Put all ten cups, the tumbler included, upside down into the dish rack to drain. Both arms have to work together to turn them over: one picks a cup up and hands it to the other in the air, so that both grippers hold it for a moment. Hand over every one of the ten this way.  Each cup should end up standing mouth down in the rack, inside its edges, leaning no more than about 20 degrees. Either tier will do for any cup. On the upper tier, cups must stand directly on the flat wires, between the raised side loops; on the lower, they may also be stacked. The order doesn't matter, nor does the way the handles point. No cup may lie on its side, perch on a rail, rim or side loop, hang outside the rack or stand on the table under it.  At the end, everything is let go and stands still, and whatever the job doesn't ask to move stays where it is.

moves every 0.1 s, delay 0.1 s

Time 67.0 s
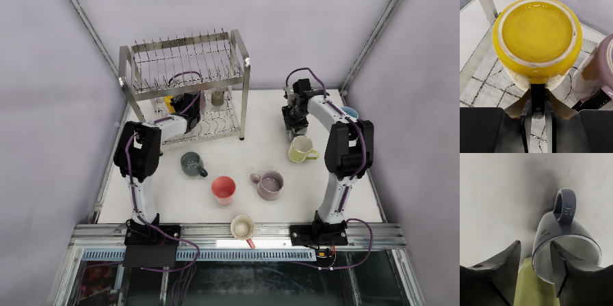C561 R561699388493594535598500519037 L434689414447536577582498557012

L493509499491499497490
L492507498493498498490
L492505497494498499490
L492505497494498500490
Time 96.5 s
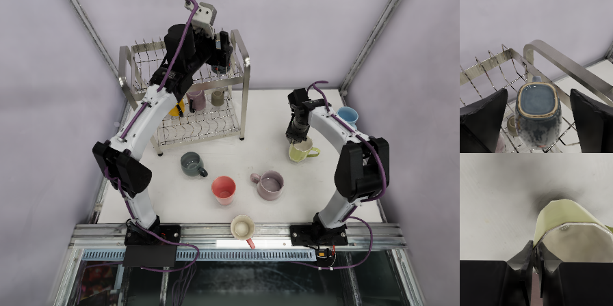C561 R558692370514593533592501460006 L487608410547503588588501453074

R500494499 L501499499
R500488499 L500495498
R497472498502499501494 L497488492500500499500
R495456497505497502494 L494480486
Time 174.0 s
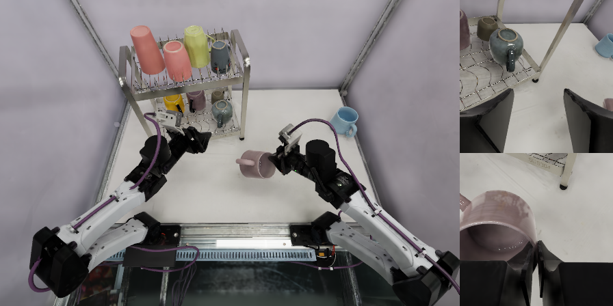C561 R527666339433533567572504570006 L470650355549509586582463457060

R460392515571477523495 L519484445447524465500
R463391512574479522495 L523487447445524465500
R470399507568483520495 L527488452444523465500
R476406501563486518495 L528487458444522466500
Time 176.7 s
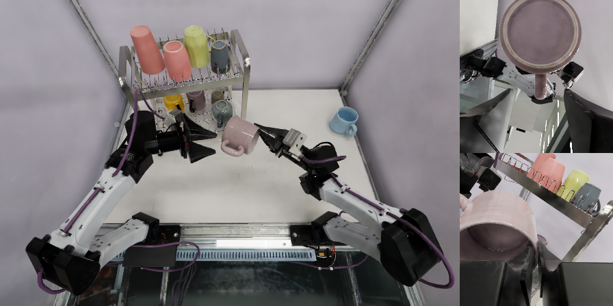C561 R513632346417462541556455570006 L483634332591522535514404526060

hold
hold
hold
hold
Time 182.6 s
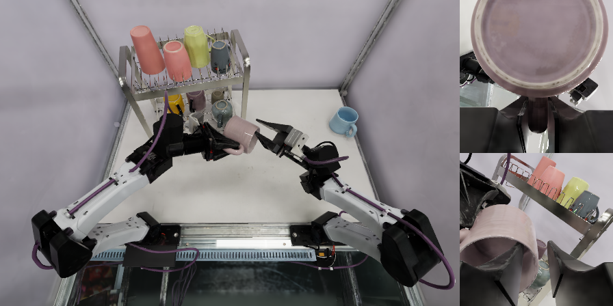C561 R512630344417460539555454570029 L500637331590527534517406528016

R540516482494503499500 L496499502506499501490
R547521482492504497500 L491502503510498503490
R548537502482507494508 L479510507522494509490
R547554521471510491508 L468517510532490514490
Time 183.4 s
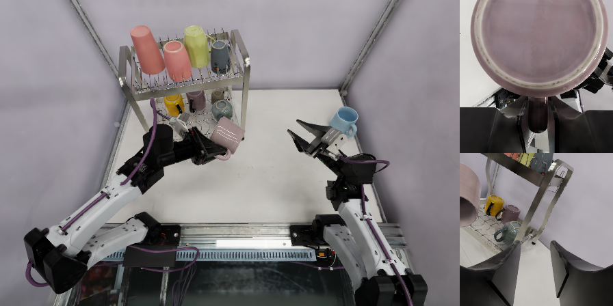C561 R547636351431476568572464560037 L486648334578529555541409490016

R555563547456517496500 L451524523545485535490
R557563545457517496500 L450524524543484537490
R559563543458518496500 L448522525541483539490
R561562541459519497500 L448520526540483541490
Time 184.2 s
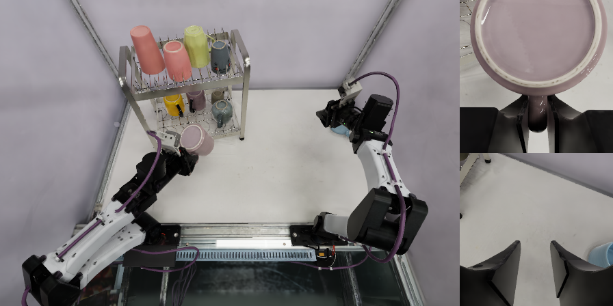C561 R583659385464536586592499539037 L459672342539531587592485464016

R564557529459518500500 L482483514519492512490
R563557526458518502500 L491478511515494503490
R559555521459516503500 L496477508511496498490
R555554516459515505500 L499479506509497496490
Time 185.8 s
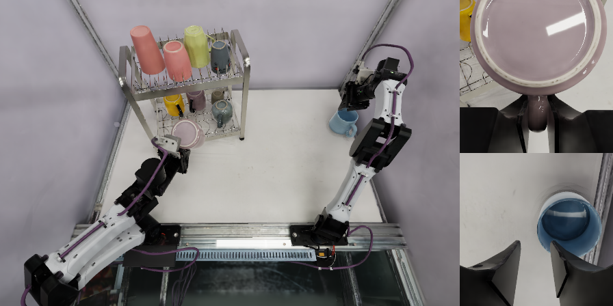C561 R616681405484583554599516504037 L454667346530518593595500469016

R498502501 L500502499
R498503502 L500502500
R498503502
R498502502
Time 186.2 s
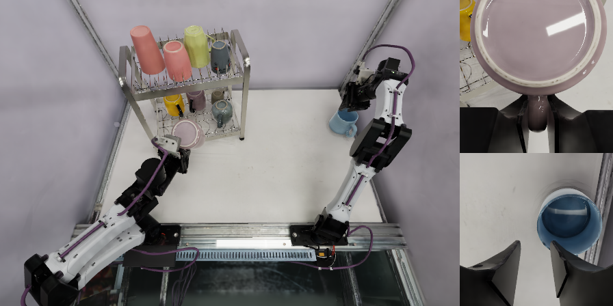C561 R616682404484583553599517504037 L455667346530518593595500469016

R498500502
R498498502
R499499502
R499499502
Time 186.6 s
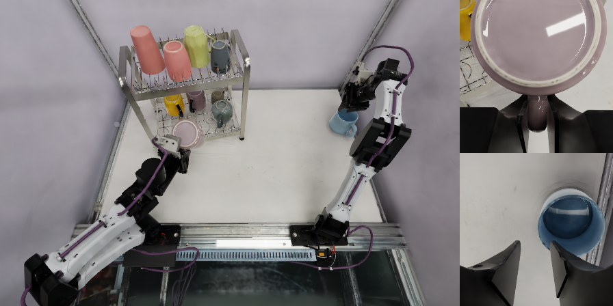C561 R615682404483583553598518504037 L455667346530519593595500469016

R500499501
hold
hold
hold
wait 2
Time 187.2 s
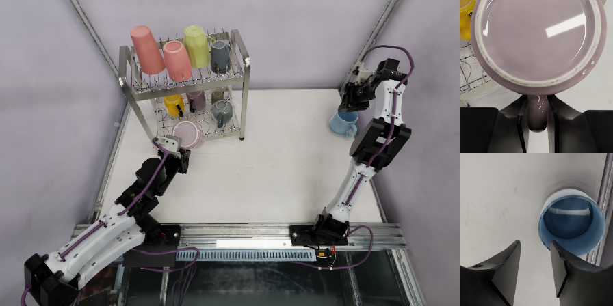C561 R615682404483583553598518504037 L454668346530519593595501469016

hold
R501499503500506499500 L501500506500498500490
R502499504499511499500 L501501513500496500490
R504498507498523499500 L503504530502491499490
R506499508496534498500 L505502546504486498490
R506498511497542499500 L505496560508481496490
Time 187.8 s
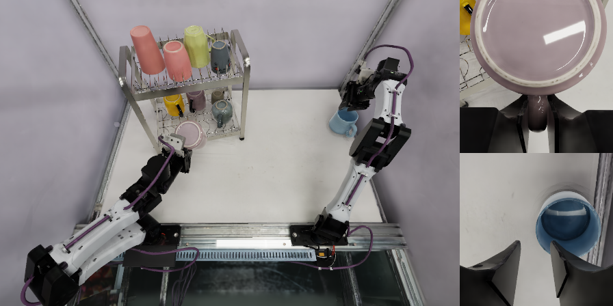C561 R616682406490583555598517491037 L456675351526526593596504472016

R507498511499546499500 L504486567512478494490
R509502510501542499500 L503472572516476492490
R512506508502537498500 L504459576520475489490
R512513507502527498500 L502465571515476489490
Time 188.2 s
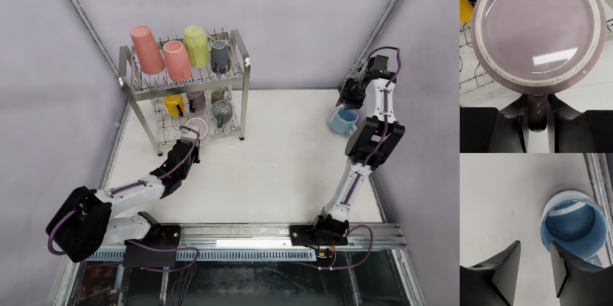C561 R615684410506585553591517462037 L458685366511532594599509486016

R511519509503518497500 L497479562507477490490
R509526511502511497500 L492495547496480492490
R507532512502508497500 L490507535488484494490
R505528512501506497500 L489517522479488496490
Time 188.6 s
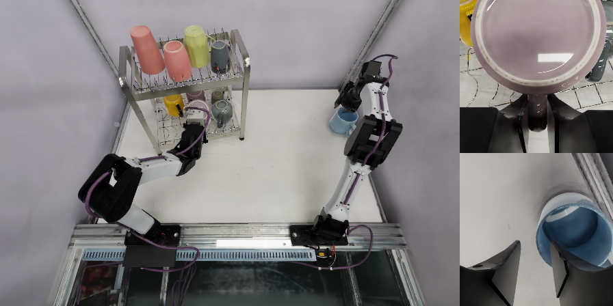C561 R617690412514584553584518449037 L460683384496528596600503504016

R504528508500505497500 L490525512472492497490
R503522504499504498500 L492529504472495498490
R503515500499504498500 L494531498473497498490
R504510500499504498500 L495527493480498499490
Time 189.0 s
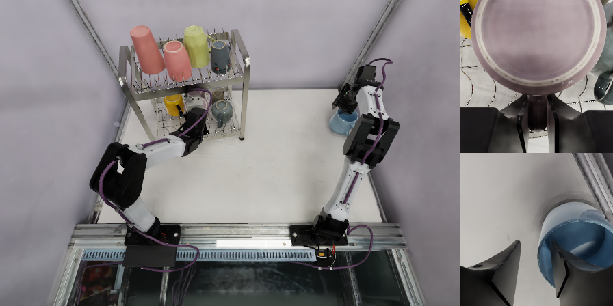C561 R617695415515583554584518449037 L458688391490547587599501511016

R504509499498504498500 L496521492486499499490
R503509498498504498500 L496509494493499500490
R503509497497504498500 L496501498497498499490
R502509497498503498500 L496501498497498500490
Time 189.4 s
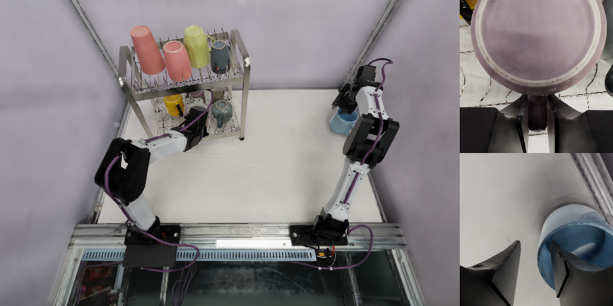C561 R618695416516582555583518448037 L458694390490557581599502511016

R501508497498502499500 L496501498497499500490
R501506498 L497501498497499500490
L496501498497498500490
L497501498497498500490
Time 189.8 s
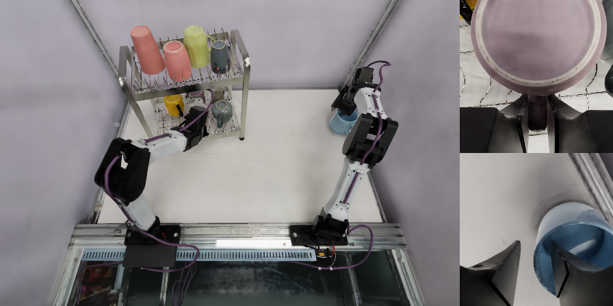C561 R618698415519583552582516446037 L458694390490558581599502511016

R500497501 L497501498
R500497501 L497502498
R500497501 L497502499
R500497501 L498502499
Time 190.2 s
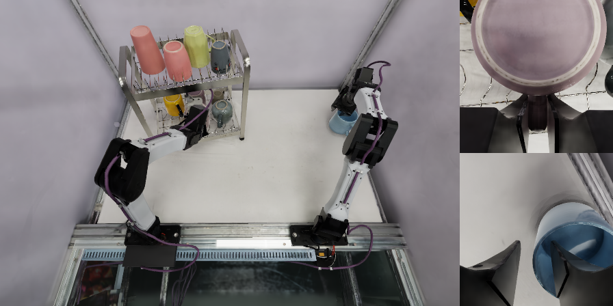C561 R618698415519583552582516445037 L458693389490559580599501512016

R500498501 L498502499
R500497501 L498502499
R500498501 L498502499
R500498501 L498502499
R500497501 L498502499
R500498501 L498502499
R500498501 L498502499
R500498501 L498502499
R500498500 L498502499
L498502499
L498501499
L498501499
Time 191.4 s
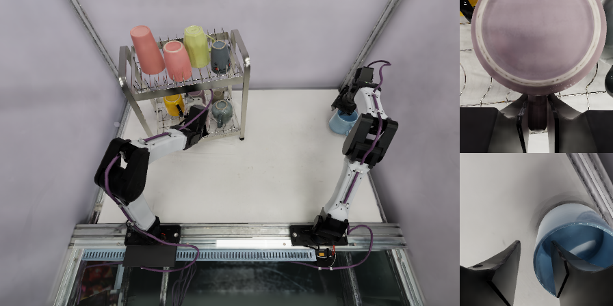C561 R618698415519583553582516445037 L458693389489559580599501512016

L498502499
L499502499
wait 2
R500500500500500500462 L499501499499501500524
R500500499500500500462 L500501499500501500524
R500500499500500500476 L500501500500501500522
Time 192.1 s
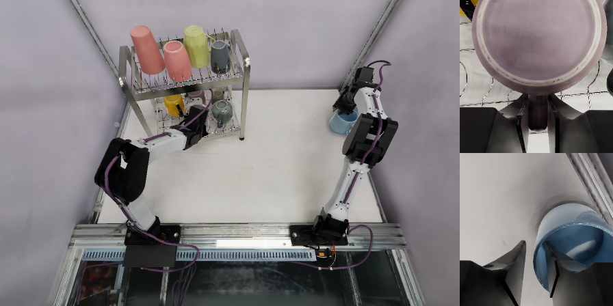C561 R618698415519583553582516445006 L457693389488559580599502513037

R500500500500500500494 L502501499
R500500500500500500494 L503501498
R500500500500500500494 L503501498
L503501499
R500494500 L503498498
R500487500 L503496498
R495474497500497499494 L503488497
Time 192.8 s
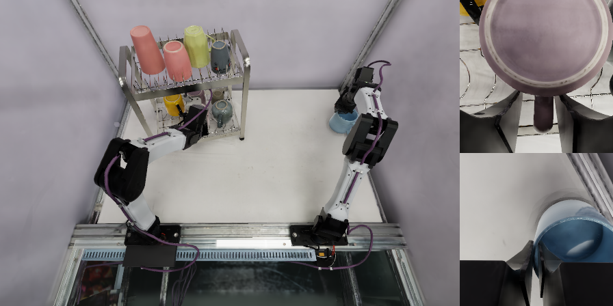C561 R618697415519583552582516445006 L456693390488559580599502514038

R491460494501493498494 L503480496
R475456488506480494494 L504471490505500500500
R460453481512468490494 L505461485510500500500
R443451473518456486494 L505457479517500501500
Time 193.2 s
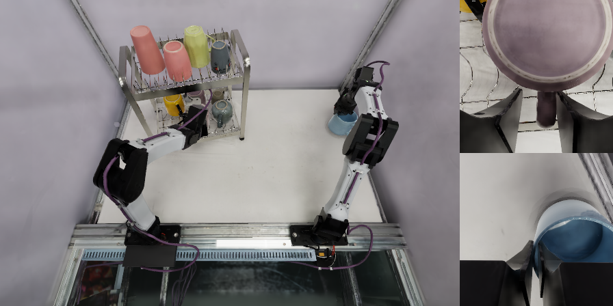C561 R615697410514586549586514451006 L456692388488559579599503514038

R434447473523448484494 L505463471521500502500
R435446483530444482494 L501474467519504501500
R438448490535443481494 L498479466518507500500
R440452491537444480494 L495478456518515498500
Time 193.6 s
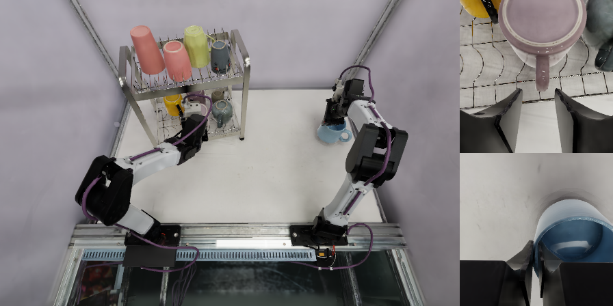C561 R594693394494582557599511495006 L457684378490547588599502510038

R439455489539445479494 L495475445520522496500
R437456488541445480494 L500474445518525496500
R435455488543445480494 L506473454516525495500
R434453488546446481494 L514462473509520495500
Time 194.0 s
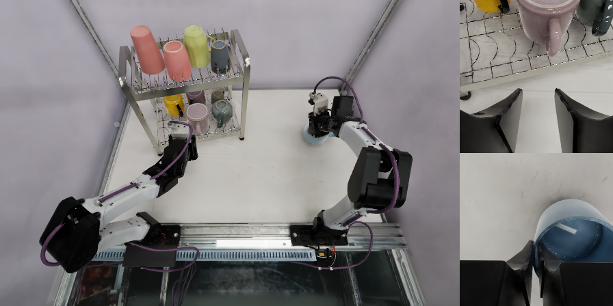C561 R573691380468569564586494550006 L451678359507530595600499494038

R433452488549447482494 L517458483501515495500
R432452486552448484494 L519444487491513493500
R431451485553449485494 L520431486485511490500
R430450484556450487494 L522429480475511483522
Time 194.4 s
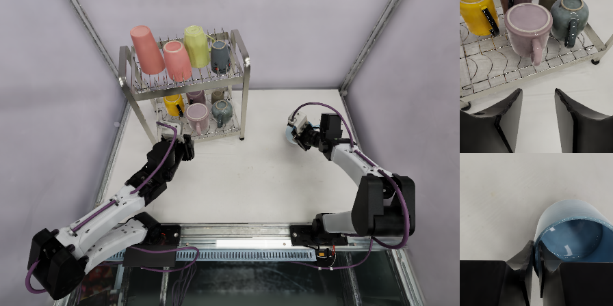C561 R554690369444556561552467579006 L456658356520526595598492482038

R429449483558451489494 L522441472466510478522
R428448481561452492494 L523471466454509475515
R427447479562453494494 L527494460446509472500
R427446477564455497494 L529516456440506470500
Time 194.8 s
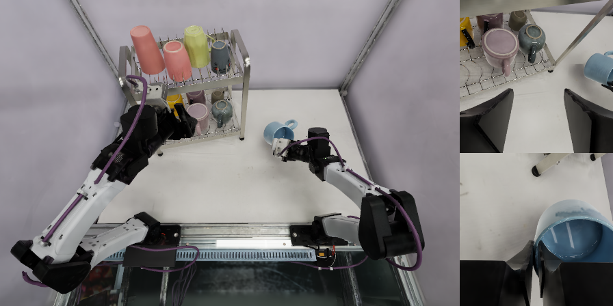C561 R535689358423543547512437576006 L462633353534540585591463481060

R426443475566456500494 L529522452439503468500
R427442473568457504494 L529521450440499467500
R427443471569458507494 L529516452442496466500
R430447469567461510494 L528512456444493467500
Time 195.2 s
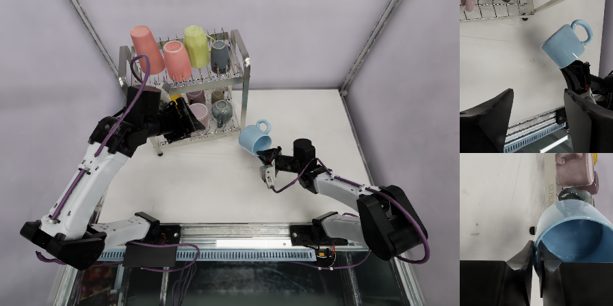C561 R517686350409530529487413548006 L468640346546565560579439506060

R433447467566463513494 L527510460446491468500
R447447473558470514494 L523504466456492474500
R460446479550476515494 L519501472465494479500
R476446490539485515494 L513501479475497486500
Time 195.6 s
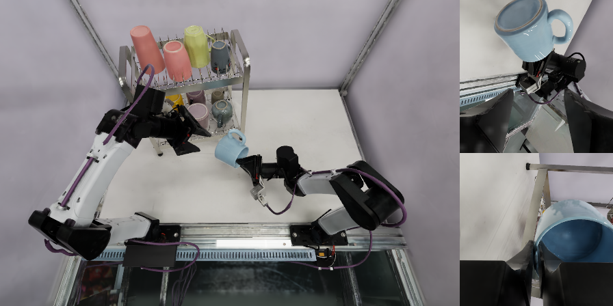C561 R498685339402520503480402503006 L474643337561572534557431544060

R485448498531491514494 L508502485482499491500
R490453502525494513494 L505502489488500495500
R492458503521495511494 L504502490491501496500
R492461503518496510494 L503502491492502497500
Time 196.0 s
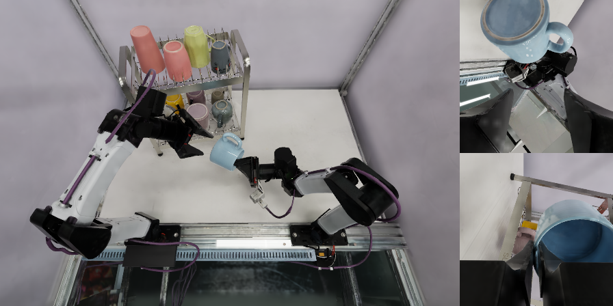C561 R496681338401516501484402491006 L476643336564571529553432551060

R492463503517496510494 L503502491493502497500
R493466502515497509494 L502502492494502498500
R496474502512498507494 L501502494496501498500
R499484500508499505494 L500501497
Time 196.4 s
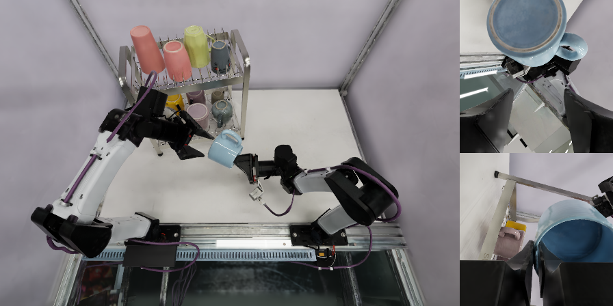C561 R494675339401510499490402480006 L477643334566571525552433554060

R500492500504500503494
R500497501
hold
R501504502
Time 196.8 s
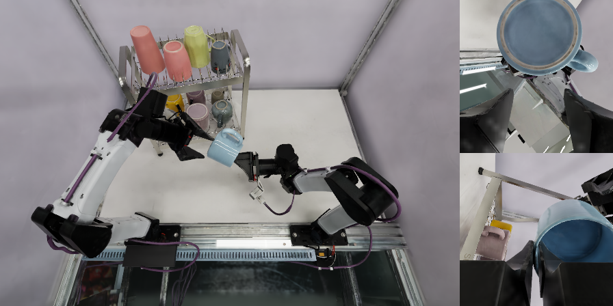C561 R494670338400506498495404473006 L477644333567571523551434555060

R501505502497501498494
R501504501497501499494
R501504501497501499494
R500504500 L503498503499498503500
R501504501 L505495505498497505500
R501504501 L507494508492494508500
R501504501 L508492509487492511500
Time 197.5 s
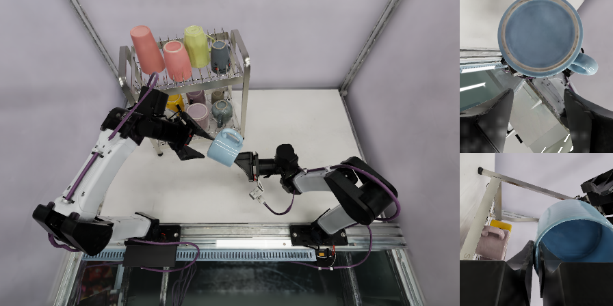C561 R494671338400506498495404473006 L477643335565573522551437559060

R500504500 L508494508483491512500
R500503500 L506497505480490513500
R501503500 L505500503479490513500
R501502501 L506500501480490513500
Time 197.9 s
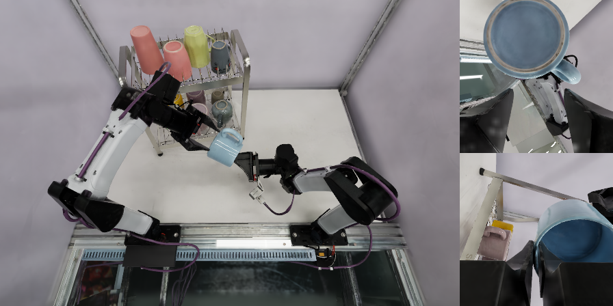C561 R494671339400506498494403475006 L481641339557581513551453572060

L513506497485492510500
L517511492490494508500
L514511490495496506500
L513511492498497504500
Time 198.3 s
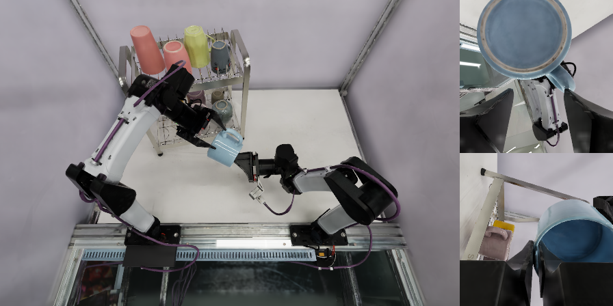C561 R494672339400507499494403476006 L486642339552586505550465579060

L512513496499497504500
L512513498501498503500
L512508500503498502500
R500499498 L509505502504498501500
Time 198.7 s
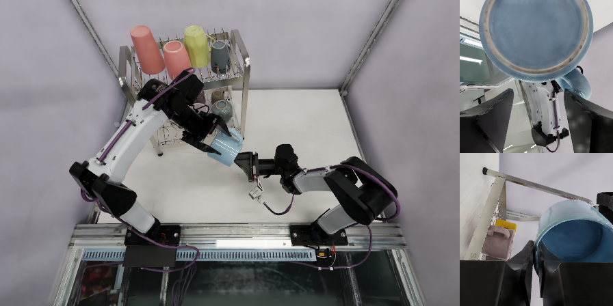C561 R494672339400507499493403477006 L489646336549587501550470581060

R500499498 L508504503505498501500
R500498497 L508503503505498501500
R500498497503498500494 L508503502505499501500
R500497497503498500494 L504502501503499500500
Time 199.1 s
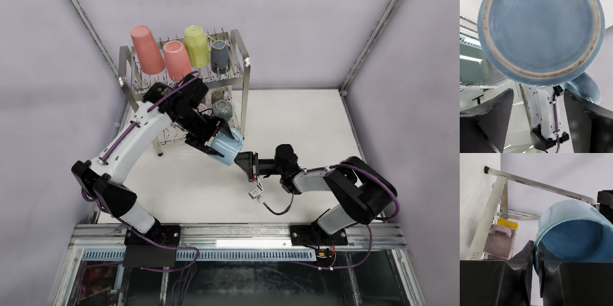C561 R494672340400507500493403478006 L491648336549587500550472582060

R500497497503498500494 L500502500501499500500
R499497496
R499496496502498501494
R500495497 L500498500502500499460
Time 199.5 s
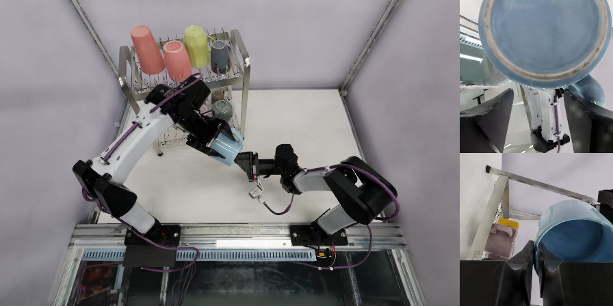C561 R494673340400508500492403477006 L492649335548588499550473582060

R500495497 L500498500502500499460
R500496498 L500497500502500499460
R500497502 L500496500502500500478
R501497503 L500498500502500500484
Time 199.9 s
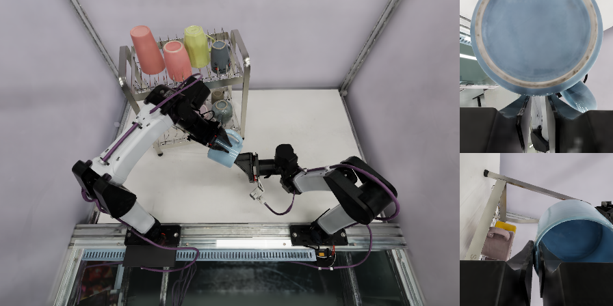C561 R494672338400508497493403475006 L492649335549587500550472582009

R501498503
R501498503
R500498503
R500499503 L499501501
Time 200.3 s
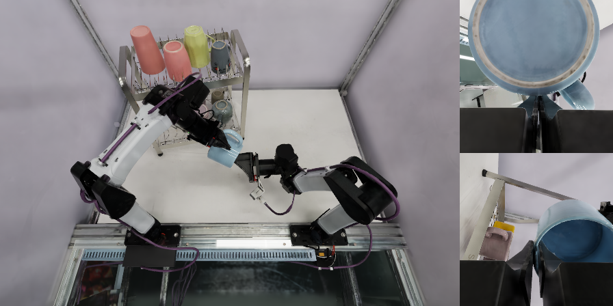C561 R494672338400507497494404474006 L492648335550587501549471582000

R500500503 L499502501
R500500503 L499502501
R500500502
hold
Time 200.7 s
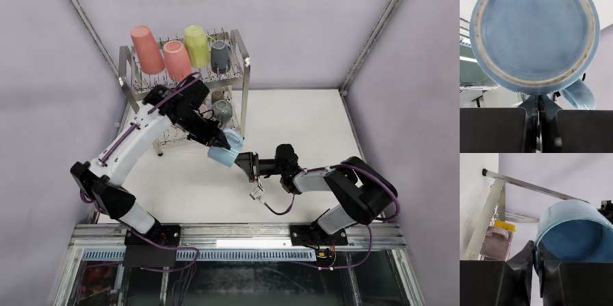C561 R494672339400507498494403475006 L492648335549587502549470582000

hold
hold
L500500499499500500540
L500500499499500500540
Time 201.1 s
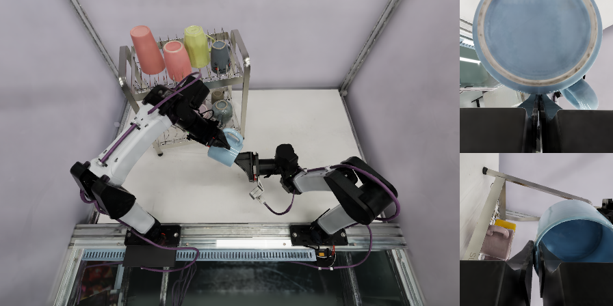C561 R494672339400507499493403475006 L492648336549587502549470582004

L500500499499500500540
L500500499499500500522
L500500499499500500518
R500501498 L501500500500500500509
